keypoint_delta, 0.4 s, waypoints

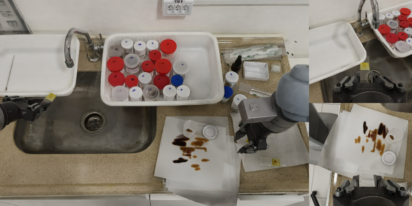R 228 739 226, -14 99 -4, -12 2 99, 33. L -304 701 338, 24 79 56, 92 0 -40, 24. Camera 836, 0 90 43, 100 0 0

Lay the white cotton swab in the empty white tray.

R590530480522503502535502512 L403527580451490538466490509
